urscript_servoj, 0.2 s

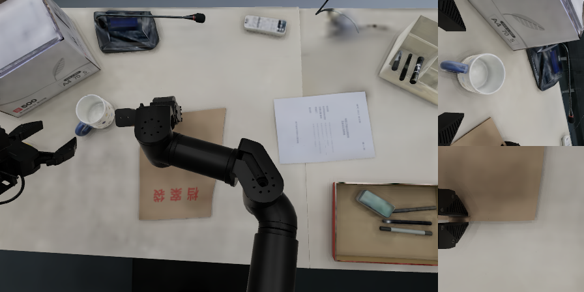R joints -76 -12 90 -82 -4 67 58, 545 6 21, 22 2 -98, 97 7 22, 9. L joints 3 63 21 -128 82 70 9, 466 301 153, 64 -29 -72, -41 -91 0, 108. Camera 295 -196 977, 15 6 -99, 1 -100 -6
servoj([-1.3294, -0.2121, 1.5756, -1.4343, -0.0759, 1.1697, 1.0189]) # right
rq_move(233) # right
servoj([0.0598, 1.0996, 0.3706, -2.2294, 1.4242, 1.2179, 0.1610]) # left
rq_move(0) # left

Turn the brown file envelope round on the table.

servoj([-1.3309, -0.2150, 1.5754, -1.4400, -0.0751, 1.1703, 1.0197]) # right
rq_move(255) # right
